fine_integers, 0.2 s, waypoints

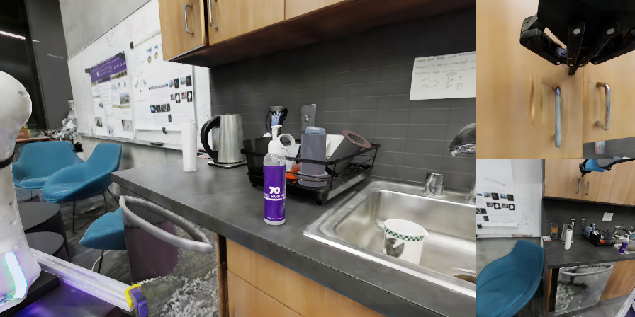R 658 -54 688, 80 -44 -42, -48 -88 0, 1. Camera -172 -570 240, 90 38 -19, 38 -92 -3
65821,-5372,68814,23637,-5987,15141,100

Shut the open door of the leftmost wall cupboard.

68154,-5359,69123,23832,-5889,15125,162
